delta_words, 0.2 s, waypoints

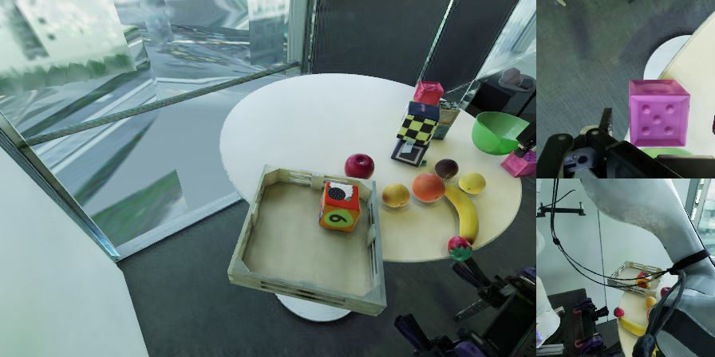R 712 454 527, 0 100 -3, -100 -1 -8, 88. Camera 518, 0 72 69, 100 0 0

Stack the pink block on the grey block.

R down 15 away 6 tipaway 2 ccw 1
